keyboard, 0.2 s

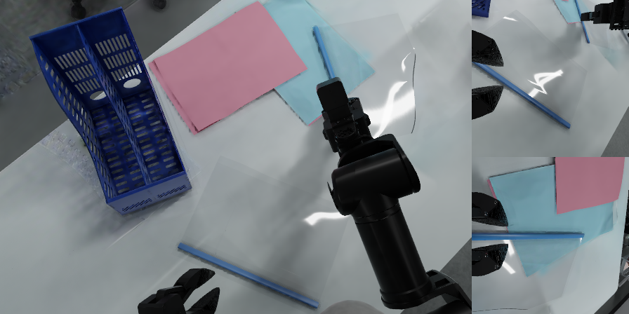R 233 964 431, 10 70 71, 90 -36 23, 25. L -44 898 44, 51 72 47, 26 39 -88, 27. Camera 1006, 0 95 31, 100 0 0

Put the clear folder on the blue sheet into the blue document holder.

R> d1 r1 x1 L> d26 f19 w2 e9 j9 x2
